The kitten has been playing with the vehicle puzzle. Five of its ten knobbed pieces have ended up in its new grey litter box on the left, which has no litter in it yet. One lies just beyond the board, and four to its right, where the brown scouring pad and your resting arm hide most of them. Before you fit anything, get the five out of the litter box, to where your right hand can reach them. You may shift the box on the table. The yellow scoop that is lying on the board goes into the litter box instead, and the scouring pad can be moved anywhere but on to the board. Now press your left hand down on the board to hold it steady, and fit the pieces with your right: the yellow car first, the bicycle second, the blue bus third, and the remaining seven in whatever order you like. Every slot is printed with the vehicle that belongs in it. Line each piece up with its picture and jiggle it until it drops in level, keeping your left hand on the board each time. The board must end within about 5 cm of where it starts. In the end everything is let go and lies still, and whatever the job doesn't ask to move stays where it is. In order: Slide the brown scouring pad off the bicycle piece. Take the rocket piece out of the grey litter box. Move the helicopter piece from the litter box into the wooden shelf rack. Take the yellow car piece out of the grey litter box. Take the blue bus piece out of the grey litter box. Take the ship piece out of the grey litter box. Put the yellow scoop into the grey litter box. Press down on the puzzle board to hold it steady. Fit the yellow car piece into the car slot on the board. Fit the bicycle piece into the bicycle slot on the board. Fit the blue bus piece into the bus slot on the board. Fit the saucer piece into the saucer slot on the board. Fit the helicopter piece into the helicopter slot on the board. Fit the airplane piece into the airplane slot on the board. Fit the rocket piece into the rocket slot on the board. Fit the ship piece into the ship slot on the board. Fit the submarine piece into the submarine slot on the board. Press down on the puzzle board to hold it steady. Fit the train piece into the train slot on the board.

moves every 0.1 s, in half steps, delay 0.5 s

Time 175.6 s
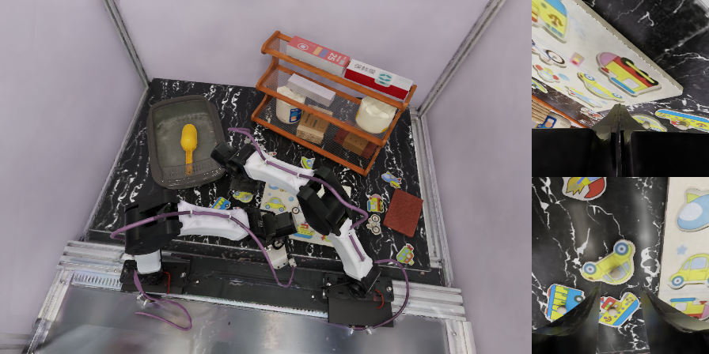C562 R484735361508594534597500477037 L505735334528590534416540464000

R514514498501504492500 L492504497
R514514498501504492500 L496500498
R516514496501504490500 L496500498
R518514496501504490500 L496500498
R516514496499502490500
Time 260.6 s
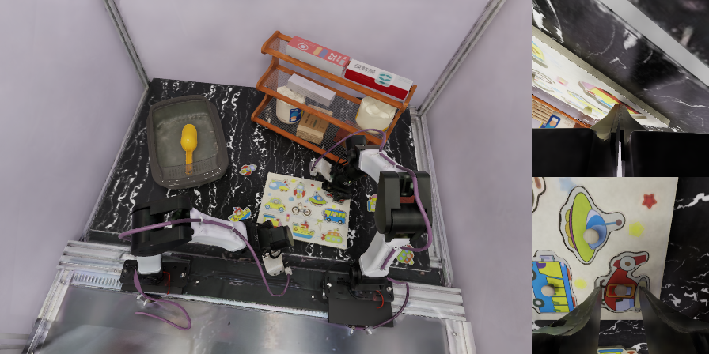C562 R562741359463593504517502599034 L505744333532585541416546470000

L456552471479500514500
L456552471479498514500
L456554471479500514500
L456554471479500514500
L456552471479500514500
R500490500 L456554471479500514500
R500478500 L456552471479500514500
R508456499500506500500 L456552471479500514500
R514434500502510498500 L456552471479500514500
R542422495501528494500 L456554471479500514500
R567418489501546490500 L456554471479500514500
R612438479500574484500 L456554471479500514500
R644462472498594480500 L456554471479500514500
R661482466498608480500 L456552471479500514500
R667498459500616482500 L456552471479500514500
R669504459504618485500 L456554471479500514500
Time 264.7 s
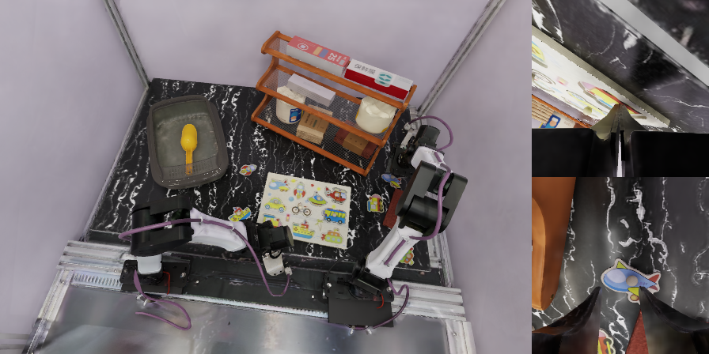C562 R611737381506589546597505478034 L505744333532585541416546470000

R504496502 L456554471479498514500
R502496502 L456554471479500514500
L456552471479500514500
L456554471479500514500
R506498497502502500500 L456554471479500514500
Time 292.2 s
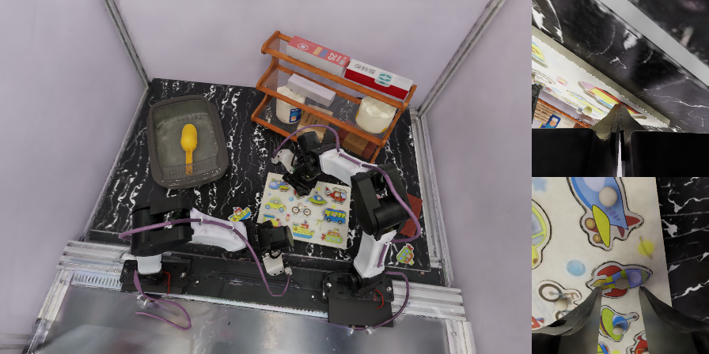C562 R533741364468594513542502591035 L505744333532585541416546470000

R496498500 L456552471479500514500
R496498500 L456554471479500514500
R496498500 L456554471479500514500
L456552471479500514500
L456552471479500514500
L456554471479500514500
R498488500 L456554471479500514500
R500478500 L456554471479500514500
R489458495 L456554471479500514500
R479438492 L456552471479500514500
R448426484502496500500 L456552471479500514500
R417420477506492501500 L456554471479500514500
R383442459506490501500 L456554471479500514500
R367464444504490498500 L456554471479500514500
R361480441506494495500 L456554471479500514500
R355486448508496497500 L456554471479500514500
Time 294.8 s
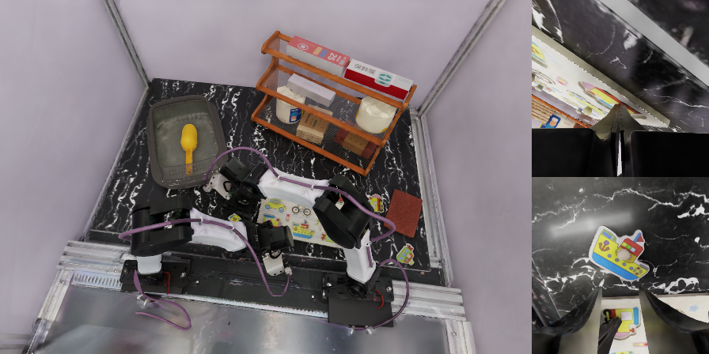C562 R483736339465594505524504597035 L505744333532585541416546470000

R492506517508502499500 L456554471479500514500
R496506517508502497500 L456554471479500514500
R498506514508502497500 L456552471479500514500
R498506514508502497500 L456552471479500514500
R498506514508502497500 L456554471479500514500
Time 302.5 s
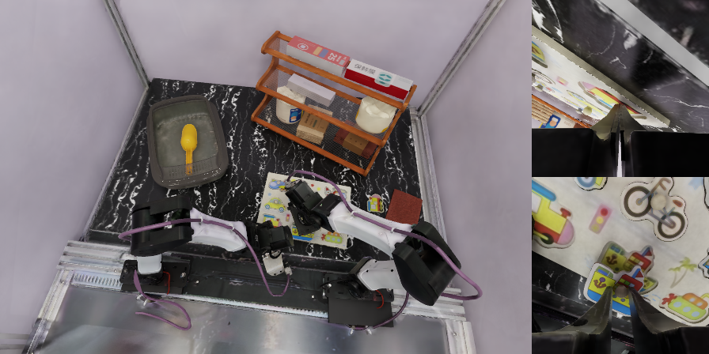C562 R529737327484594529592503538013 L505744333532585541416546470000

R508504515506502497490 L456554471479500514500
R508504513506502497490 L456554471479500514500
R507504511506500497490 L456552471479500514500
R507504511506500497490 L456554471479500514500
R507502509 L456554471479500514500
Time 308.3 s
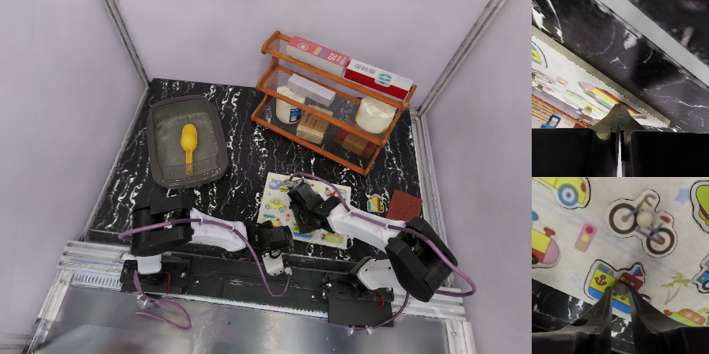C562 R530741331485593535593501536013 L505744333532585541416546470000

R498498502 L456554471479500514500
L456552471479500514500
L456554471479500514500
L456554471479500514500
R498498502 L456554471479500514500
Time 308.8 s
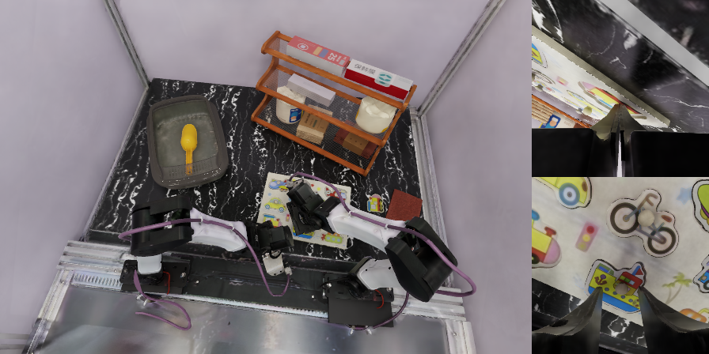C562 R530741331485593534593501536034 L505744333532585541416546470000

R498498502 L456552471479500514500
R498498502 L456552471479500514500
R498498502 L456554471479500514500
L456552471479500514500
L456552471479500514500
L456554471479500514500
L456554471479500514500
R498490500 L456552471479500514500
R498478498 L456554471479500514500
R509460495498506500500 L456552471479500514500
R525444489496512500500 L456554471479500514500
R562442477492528501500 L456554471479500514500
R593446468488544499500 L456554471479500514500
R635472451482562498500 L456552471479500514500
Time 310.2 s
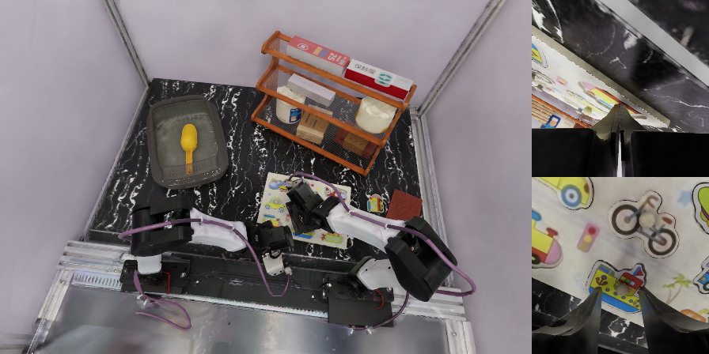C562 R529741331485593535593501537034 L505744333532585541416546470000

R656494436475574497500 L456554471479500514500
R671510425475582497500 L456554471479500514500
R673526412473582497500 L456554471479500514500
R669528409475580497500 L456554471479500514500
R661526412480576498500 L456554471479500514500
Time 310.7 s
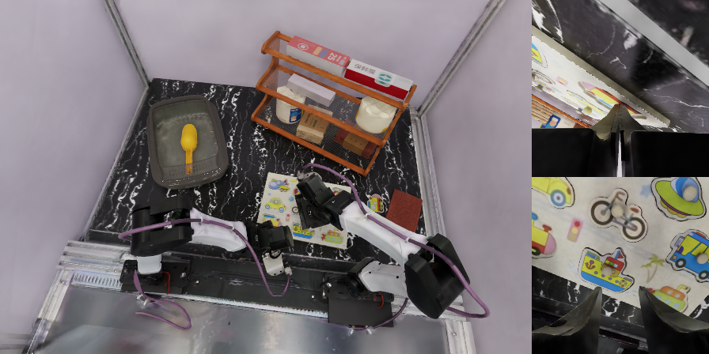C562 R537730332488592537597503524034 L505744333532585541416546470000

R654526417486572498500 L456554471479500514500
R646526421490566499500 L456552471479500514500
R639526432496562498500 L456554471479500514500
R637524447504558496500 L456554471479500514500
R619526465507548493500 L456552471479500514500
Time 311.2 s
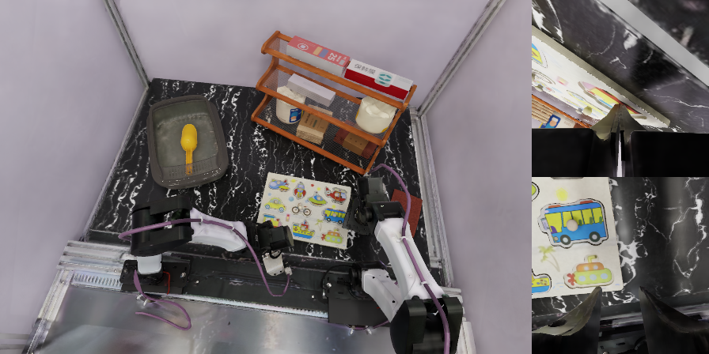C562 R571728326510594532594502465034 L505744333532585541416546470000

R604524480511538491500 L456552471479500514500
R574518496513522491500 L456552471479500514500
R551512506513512491500 L456554471479500514500
R527512509511504493500 L456552471479500514500
R511516511508500497500 L456552471479500514500
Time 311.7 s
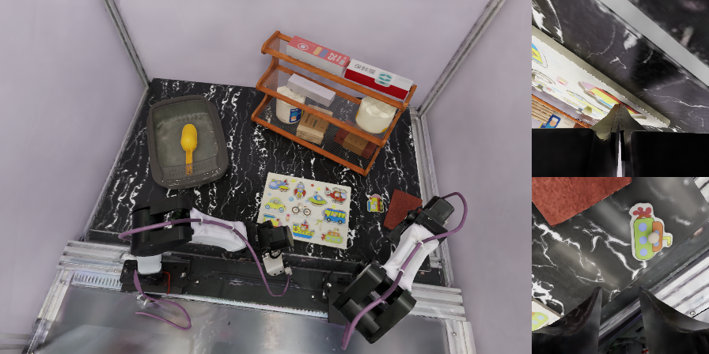C562 R599730313527595518563497423034 L505744333532585541416546470000

R503520508506500499500 L456554471479500514500
R496524502 L456554471479500514500
R490522499 L456552471479500514500
R488520499 L456552471479500514500
R488518497 L456554471479500514500
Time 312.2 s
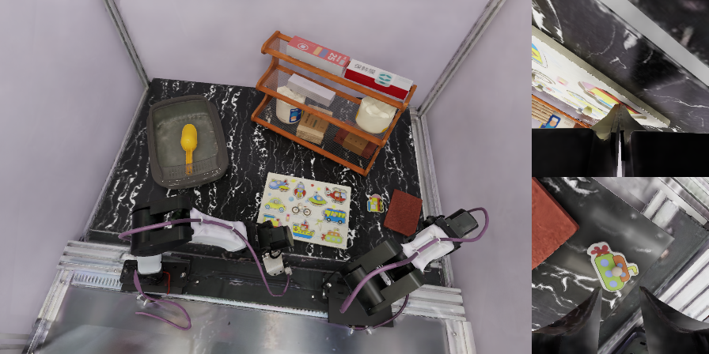C562 R614734310533593515548497412034 L505744333532585541416546470000

R488518497 L456552471479500514500
R488518497 L456554471479500514500
R488514497 L456554471479500514500
R494506501 L456552471479500514500
L456554471479500514500
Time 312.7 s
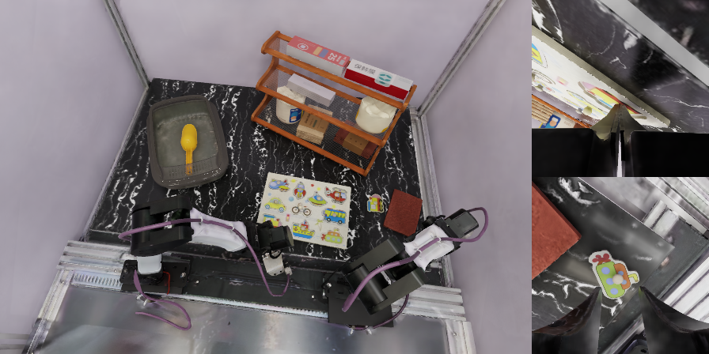C562 R616735311535592516548498412034 L505744333532585541416546470000

L456552471479500514500
L456554471479500514500
L456552471479500514500
L456552471479500514500
R500508498502500502500 L456552471479500514500
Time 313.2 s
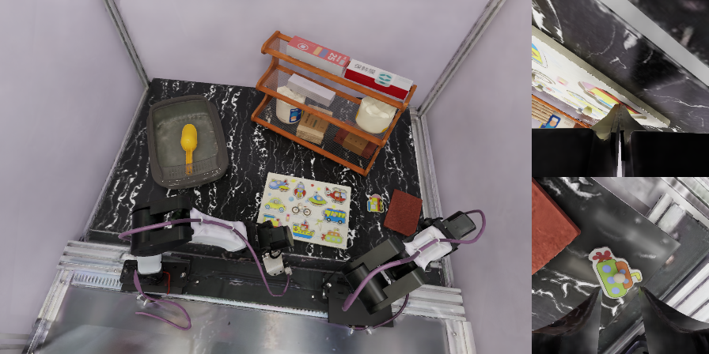C562 R614737311533593517548499412034 L505744333532585541416546470000

R500514498504500504500 L456552471479500514500
R500520498 L456554471479500514500
R500520502 L456554471479500514500
R500518504 L456554471479500514500
R502516504 L456554471479500514500
R504514504 L456552471479500514500
R504514504 L456552471479500514500
R504512504 L456554471479500514500
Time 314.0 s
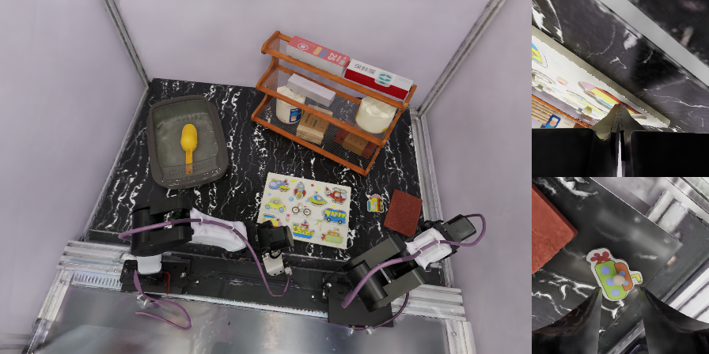C562 R614739310532593518546502411034 L505744333532585541416546470000

R502510504 L456554471479500514500
R502506504 L456552471479500514500
R502504502 L456554471479500514500
L456552471479500514500
L456552471479500514500
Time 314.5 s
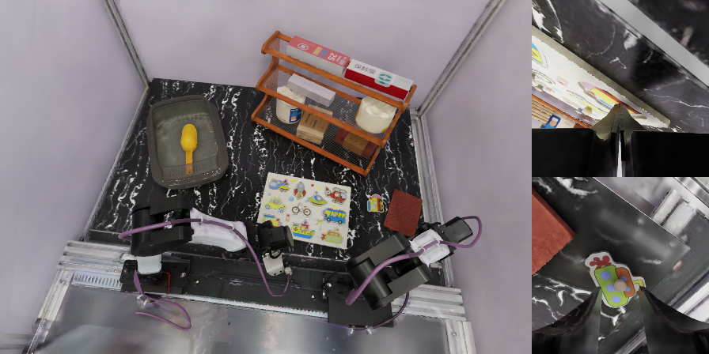C562 R613742311531593519547502412034 L505744333532585541416546470000

L456552471479500514500
L456554471479500514500
L456554471479500514500
L456554471479500514500
L456554471479500514500
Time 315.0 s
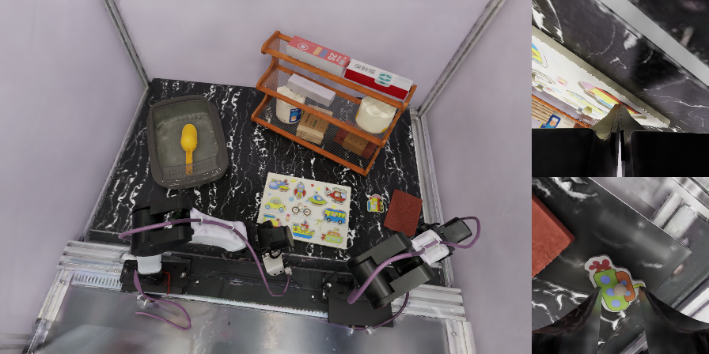C562 R614743311532593519547502412034 L505744333532585541416546470000

L456554471479500514500
R500500502500500500466 L456552471479500514500
R500500502500500500466 L456554471479500514500
R500500500500500500479 L456552471479500514500
R500500500500500500489 L456552471479500514500
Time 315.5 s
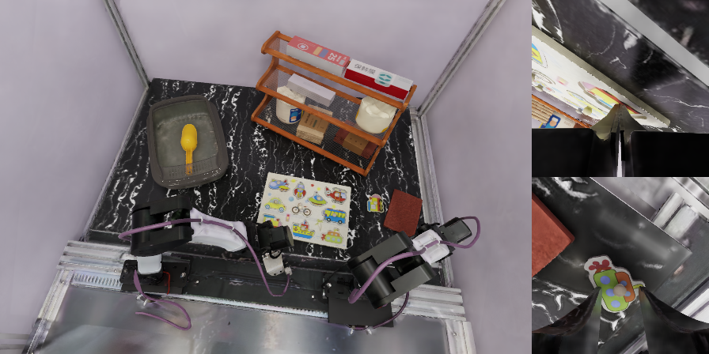C562 R614743311532593519547502412034 L505744333532585541417546470000

R500500500500500500489 L456552471479500514500
R498500500500500500489 L456554471479500514500
R500488500 L456552471479500514500
R500476500 L456554471479500514500
R494448501498496500490 L456554471479500514500
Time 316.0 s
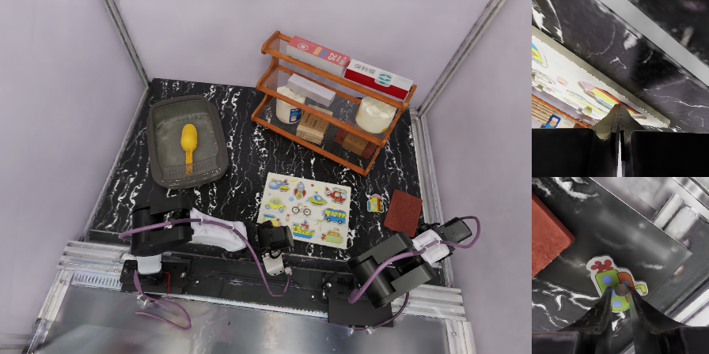C562 R614743311532593519548502412012 L505744333532585541417546470000

R490422503496492502490 L456554471479500514500
R477408513490470501490 L456554471479500514500
R458412517484452504490 L456552471479500514500
R419446517475422511490 L456552471479500514500
R397470513470406515490 L456552471479500514500
R387486515470390515490 L456554471479500514500
R389488516475384515490 L456554471479500514500
R394486520485380514490 L456554471479500514500
R396484526492380515490 L456554471479500514500
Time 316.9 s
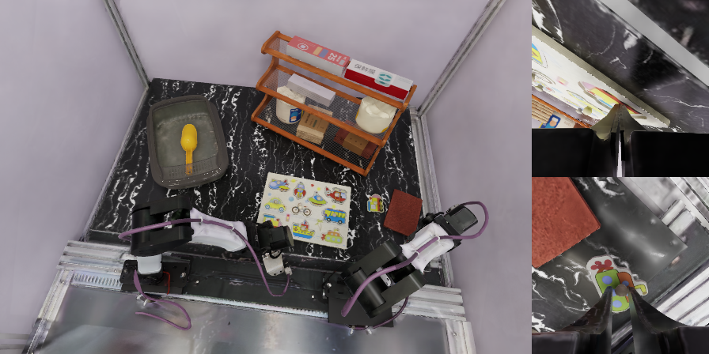C562 R611731314528593521561500421012 L505744333532585541417546470000

R395484530500378516490 L456554471479500514500
R393484532506378517490 L456554471479500514500
R391488532512378519490 L456552471479500514500
R391488534518380520490 L456552471479500514500
R397496534522388520490 L456554471479500514500
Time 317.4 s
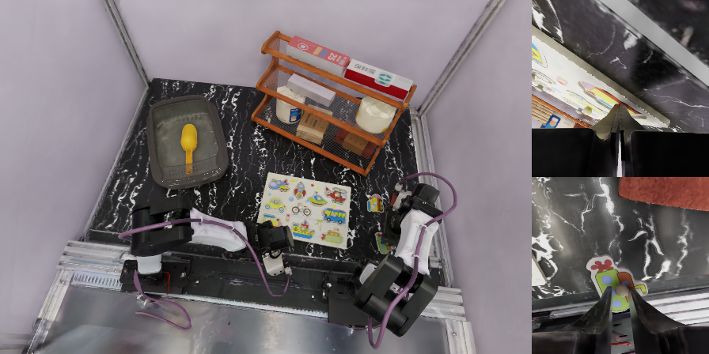C562 R590731317504598518598499481012 L505744333532585541417546470000

R403504535526394519490 L456554471479500514500
R423518531526416517490 L456552471479500514500
R438532523522436516490 L456554471479500514500
R461534512513460511490 L456554471479500514500
R475528511511478509490 L456552471479500514500
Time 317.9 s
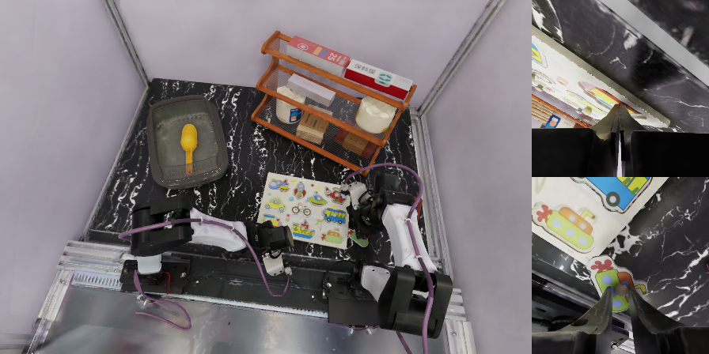C562 R571731321482597516583507556012 L505744333532585541417546470000

R479518510507488507490 L456554471479500514500
R480512504505494506490 L456554471479500514500
R480508502503494506490 L456554471479500514500
R479508496501496506490 L456552471479500514500
R483506496 L456554471479500514500
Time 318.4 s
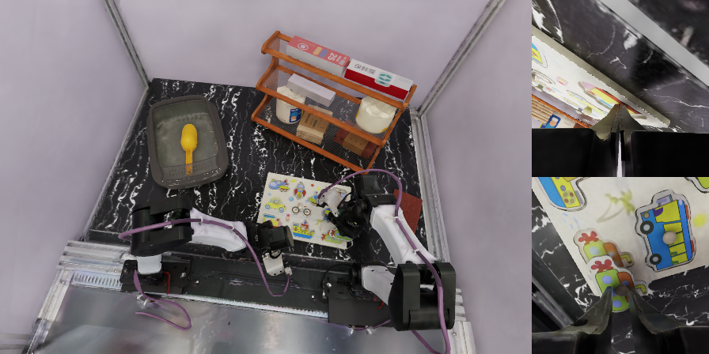C562 R561736324468594515550503587012 L505744333532585541417546470000

R483506494 L456552471479500514500
R485504494 L456554471479500514500
R485504492496502504490 L456554471479500514500
R487502491496502504490 L456552471479500514500
R489500493496502504490 L456554471479500514500
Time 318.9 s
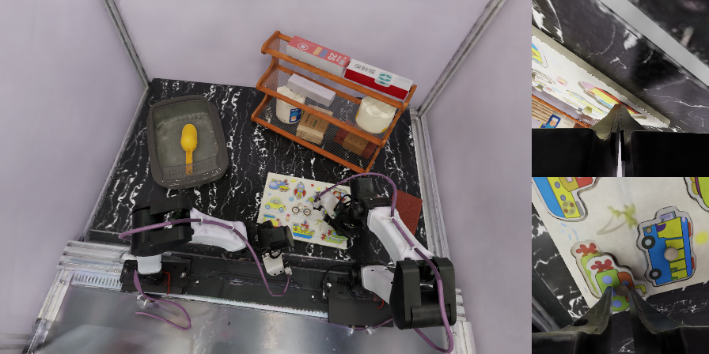C562 R560739326467593517546501589012 L505744333532585541417546470000

R493500493496504504490 L456554471479500514500
R493498495 L456552471479500514500
R493498493 L456552471479500514500
R493498493 L456554471479500514500
R495498494 L456552471479500514500
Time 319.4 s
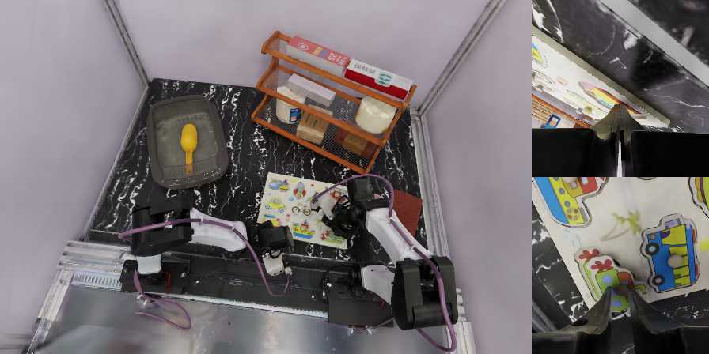C562 R558740325466593517545500589012 L505744333532585541417546470000

R495498494 L456554471479500514500
R497500494 L456554471479500514500
R500500496 L456552471479500514500
L456554471479500514500
L456552471479500514500
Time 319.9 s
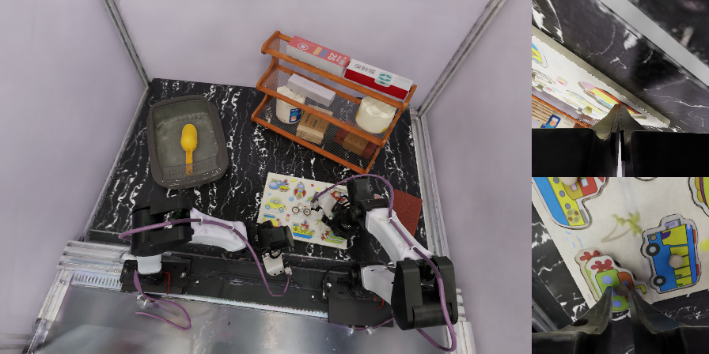C562 R558740325466592517546501589012 L505744333532585541417546470000

L456554471479500514500
L456554471479500514500
L456552471479500514500
L456554471479500514500
R496500498500498498490 L456552471479500514500
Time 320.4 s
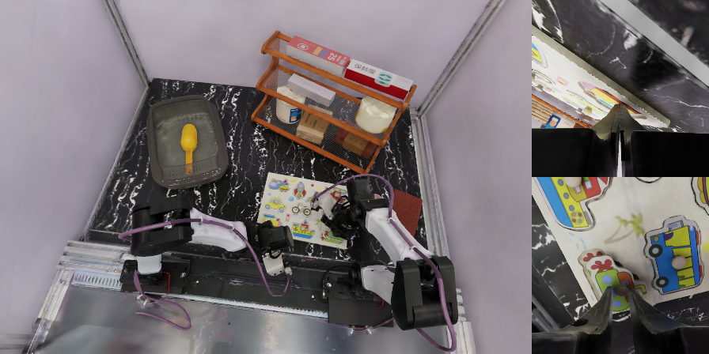C562 R557740325465592516547502588012 L505744333532585541417546470000

R493502495 L456554471479500514500
R491502493500496498490 L456552471479500514500
R495504492 L456552471479500514500
R498504496 L456552471479500514500
R500504498 L456554471479500514500
L456554471479500514500
R502502504500502496490 L456554471479500514500
R503502506 L456554471479500514500
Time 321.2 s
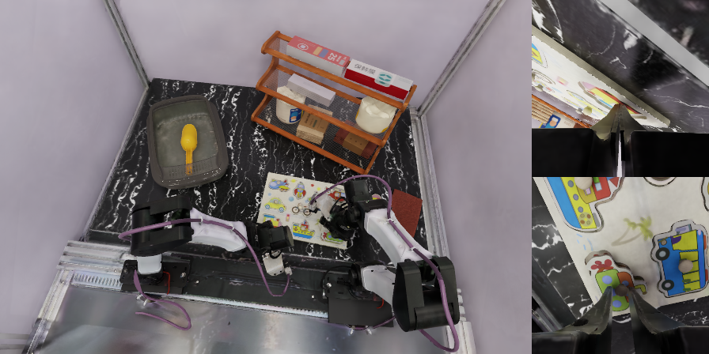C562 R556740324464592515545503589012 L505744333532585541417546470000

R503502506 L456554471479500514500
R505502506 L456552471479500514500
R505502508 L456552471479500514500
R505500508 L456552471479500514500
R503500506 L456554471479500514500
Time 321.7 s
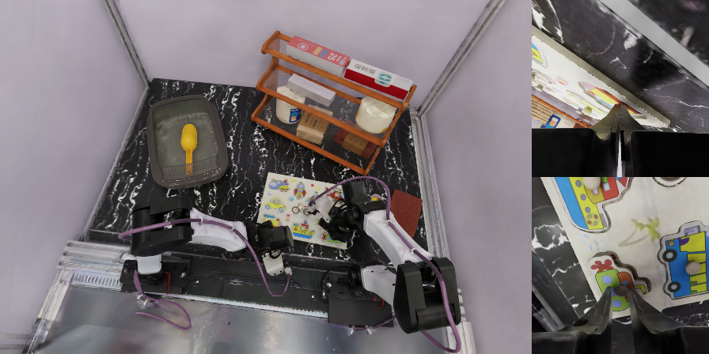C562 R555741322464592514544504590012 L505744333532585541417546470000

R501498506 L456552471479500514500
R501496506 L456552471479500514500
R498496504 L456554471479500514500
R498498504 L456552471479500514500
R498498504 L456554471479500514500
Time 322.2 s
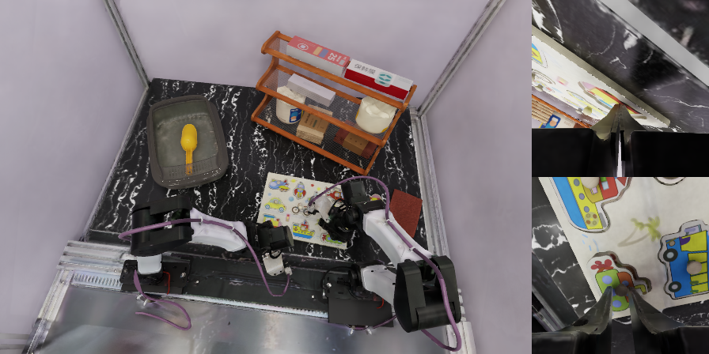C562 R556741322465593513545504589012 L505744333532585541417546470000

R498498504 L456552471479500514500
R500496502 L456554471479500514500
R500496502 L456554471479500514500
R500496502 L456552471479500514500
R500496502 L456554471479500514500
R500498502 L456552471479500514500
L456554471479500514500
L456552471479500514500
L456554471479500514500
R498500500 L456554471479500514500
R498500500 L456554471479500514500
L456554471479500514500
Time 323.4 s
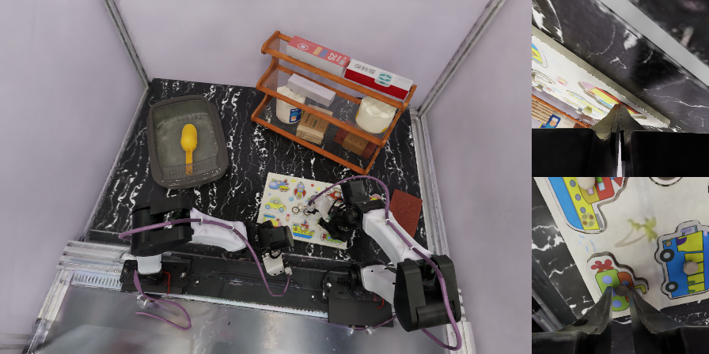C562 R556741323466593514545503589012 L505744333532585541417546470000

L456554471479500514500
L456552471479500514500
L456554471479500514500
L456554471479500514500
L456554471479500514500
L456552471479500514500
L456552471479500514500
R500500500500500502523 L456552471479500514500
R500500502500500502523 L456552471479500514500
R500500500500500502521 L456554471479500514500
L456554471479500514500
L456554471479500514500
L456552471479500514500
L456552471479500514500
L456552471479500514500
L456554471479500514500
L456554471479500514500
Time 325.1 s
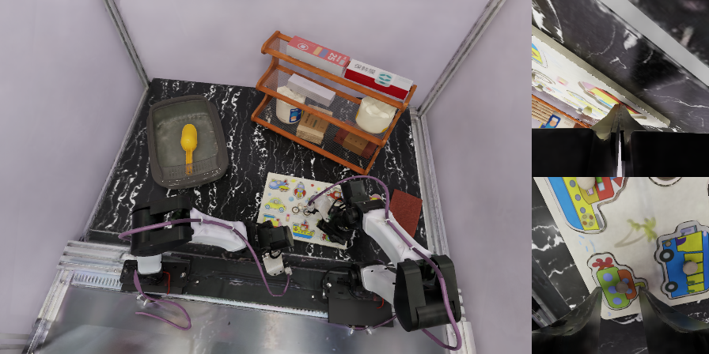C562 R556741323466593514545503589034 L505744333532585541417546470000

L456552471479500514500
L456554471479500514500
L456552471479500514500
L456554471479500514500
L456552471479500514500
R500490500 L456538471479496512500
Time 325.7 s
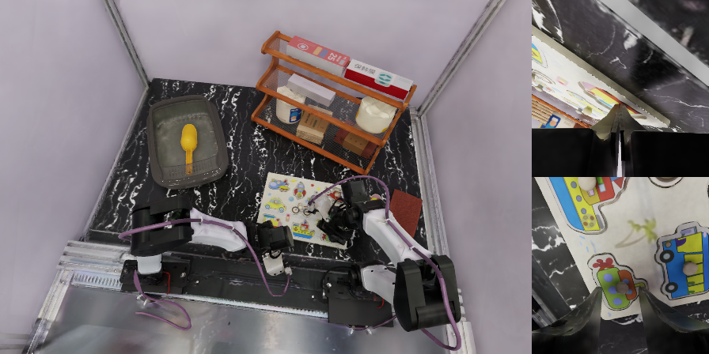C562 R556741323465593514544503590034 L505744333532585541417546470000

R500478500 L456524471477492511500
R511458507 L457488473470478505500
R520442514 L459452474466466500500
R552444530500502498500 L464428488459446490500
R575454540 L475410511457426479500
R605482555492500497500 L478434535453402471500
R620502567492498499500 L472466541446388470500
R625514577494494499500 L472494541443380472500
R624514581498492500500 L478510541439376473500
R603514573500490500500 L484518540437372473500
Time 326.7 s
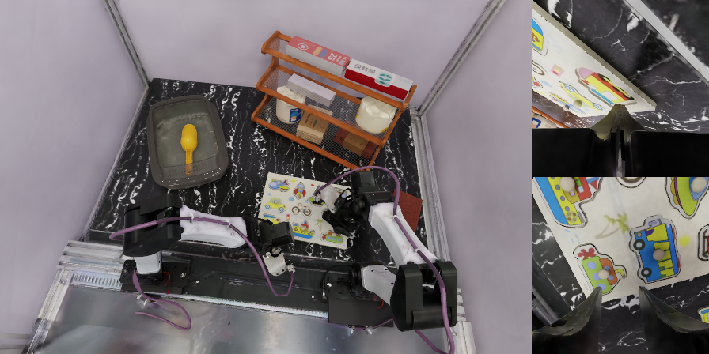C562 R560732329465592519548500588034 L503738330529590533422542453000

R583516561500490500500 L488518538435370473500
R548518533498490502500 L492512537435368475500
R524516515498492502500 L498508536435368477500
R504516500496494502500 L500506536436368481500
R498514498 L500506534436368483500
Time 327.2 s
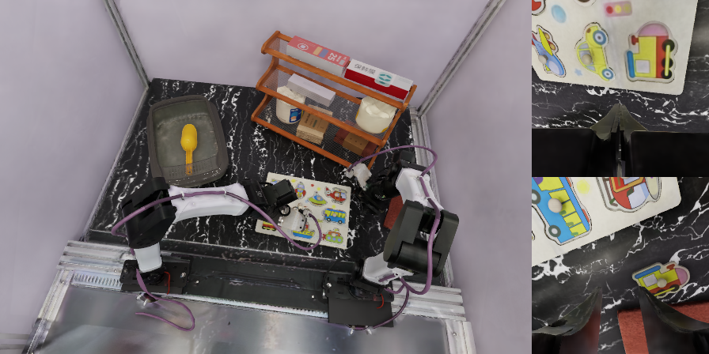C562 R586733346468593518554502584034 L502730342528592527479533408000

R496514496 L500506534436370487500
R494516497 L502506534434370489500
R493512495 L503508528441384492500
R493512493 L502510520447398494500
R493510491494500505500 L500510504459428496500
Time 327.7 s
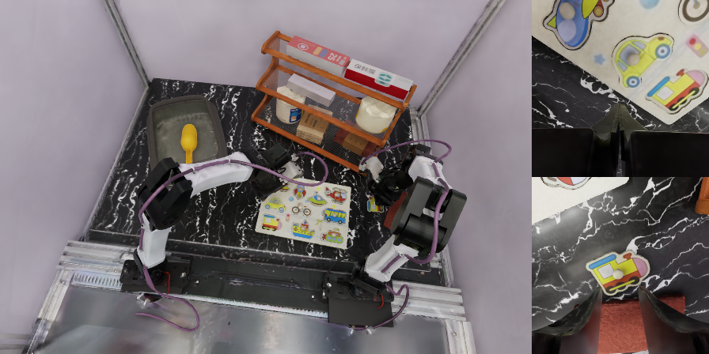C562 R596736353468593518551501586034 L502732355525596516555499417000

R491510489494500505500 L504508498472450497500
R491510489494500505500 L504506496482470498500
R491510489494500505500 L504508496488482497500
R493510489494500505500 L502508498492488497500
R493508491 L500510500494490499500
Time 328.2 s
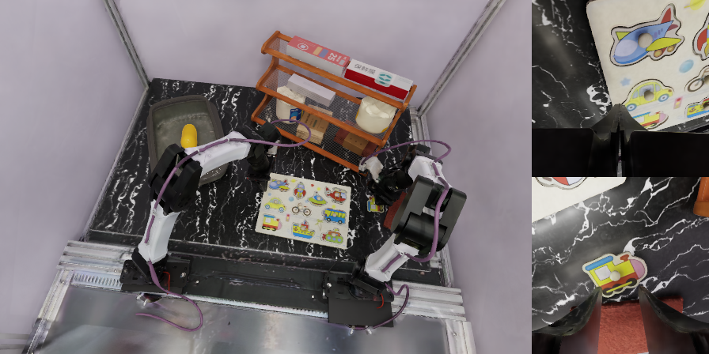C562 R596736353469593519551500586034 L502735365524597503594478474000

R495506492 L498508500494492499500
R495502492 L498506500496494498500
R497502492 L498506500496494496500
R497502494 L498502502496494496500
R498500496 L498502502496494496500
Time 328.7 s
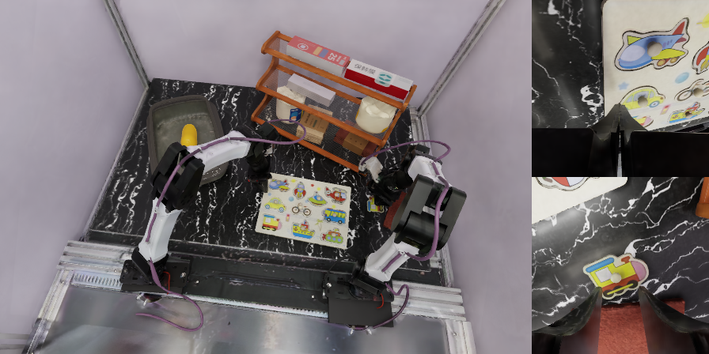C562 R596737353468593518551501586034 L503736365524597499597476490000

L498504500496494498500
L498504500
L498504498
L498504496
L498504496
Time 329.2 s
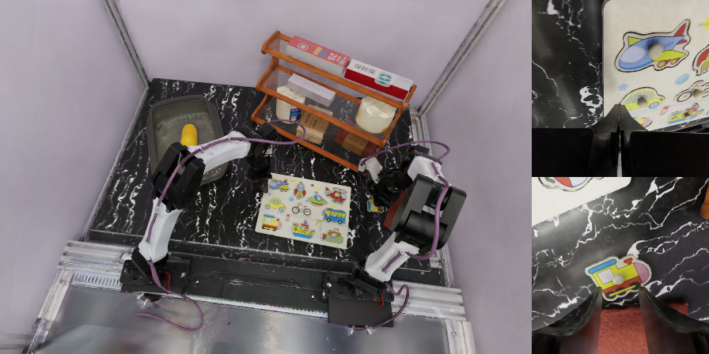C562 R595738353467593517551502586034 L503737365524597498597476492000

L498504498
hold
hold
hold
hold
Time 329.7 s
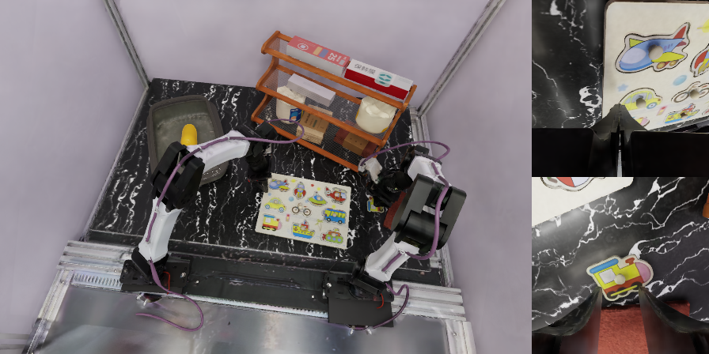C562 R595738352467593517551503586034 L503737365525597497597475494000

hold
L505504508
L511506513
L511512513
L511510513
L509506509
L509504509506500495500
L507506507
L504510504
L502506504
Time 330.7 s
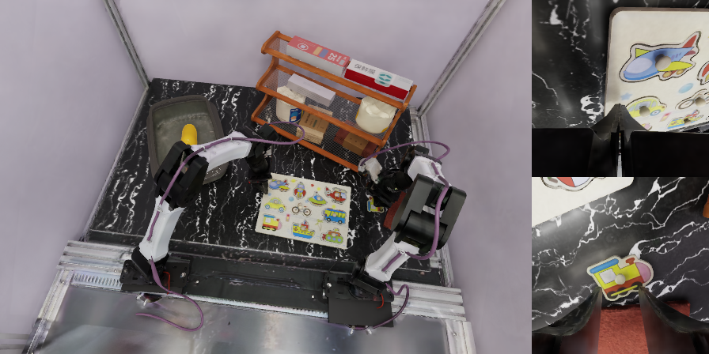C562 R595738352467593517551503586034 L503740365523597495597477495000

L504502504
hold
hold
hold
L500504502
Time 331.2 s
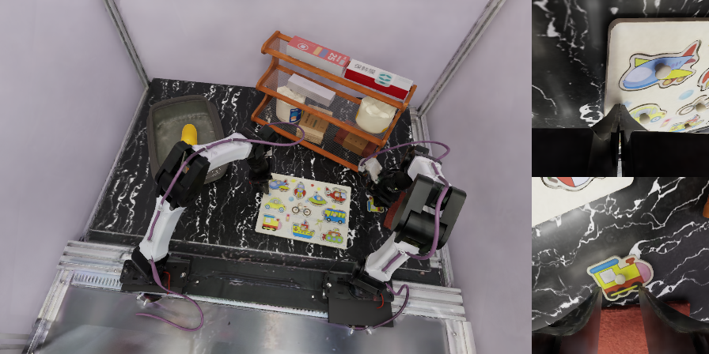C562 R595738352467593517551503586034 L504742366524597497597475494000

L498506500
L498508500
L496510498
L494512499
L494512499
L496512496
L494512499
L494512497503502506500
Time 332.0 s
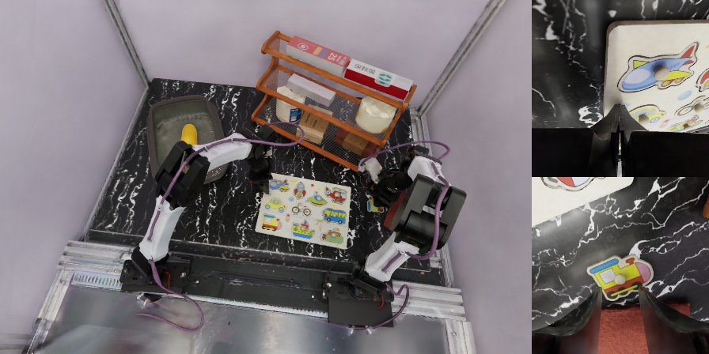C562 R595738352467593517551503586034 L504742366525597497597474494000

L494512497505502506500
L494514497503502506500
L494514499505502506500
L494514497505502506500
L494516497505502506500
L492516497503502506500
L492516499503502506500
L492516497503502506500
R500502500 L492516497503502506500
R500504500 L492518497503502506500
R500510500 L492518497503502506500
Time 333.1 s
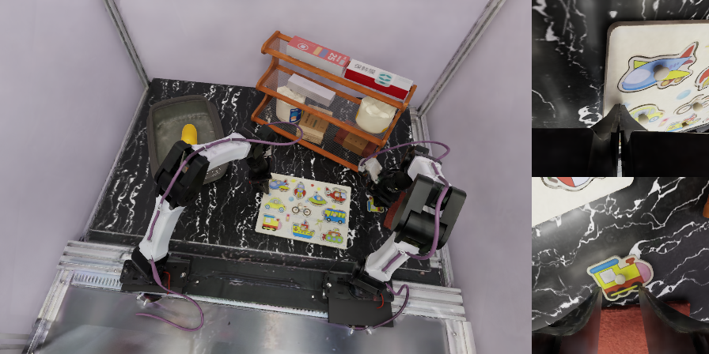C562 R595738352467593517551503586034 L504742366527596496596473495000

R500516500 L492518497503502506500
R500522500 L490520497503502506500
R500524502 L490520497503502506500
R502524504 L490520497503502506500
R502524504 L490520497505502506500
R502522504 L490520497505502506500
R500522502 L490520497505502508500
R500518502 L490520497503502508500
R500514502 L490520497503502508500
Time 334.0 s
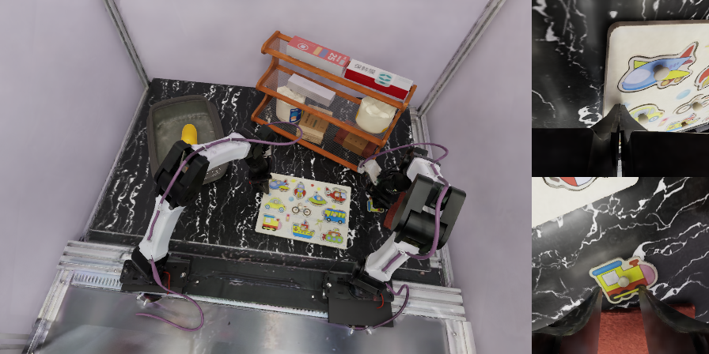C562 R595739352466593516551503586034 L504742366528596496596472496000

R500512502 L490520497503502508500
R500510502 L490520497503502508500
R500510500 L489522495503502508500
R500510500 L489522495503502508500
R500506500 L490522497503502508500
